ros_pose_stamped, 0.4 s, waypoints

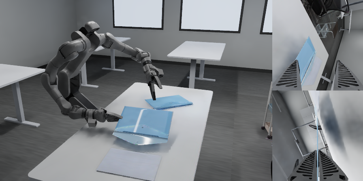R 370 -290 93, 100 9 0, -3 34 -94, 5. L 577 -149 246, 49 -67 -56, 41 -39 82, 118. Camera 982 -1666 838, -32 88 -34, 94 34 0
right_pose: {position: {x: 0.3697, y: -0.2900, z: 0.0929}, orientation: {x: -0.430, y: 0.563, z: -0.379, w: 0.595}}
right_gripper: {position: 0.0050}
left_pose: {position: {x: 0.5775, y: -0.1492, z: 0.2458}, orientation: {x: 0.824, y: 0.319, z: 0.124, w: 0.452}}
left_gripper: {position: 0.1184}

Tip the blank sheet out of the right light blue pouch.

right_pose: {position: {x: 0.3807, y: -0.2328, z: 0.0929}, orientation: {x: -0.485, y: 0.514, z: -0.368, w: 0.605}}
right_gripper: {position: 0.0000}
left_pose: {position: {x: 0.5757, y: -0.0860, z: 0.2358}, orientation: {x: 0.829, y: 0.304, z: 0.110, w: 0.457}}
left_gripper: {position: 0.1200}
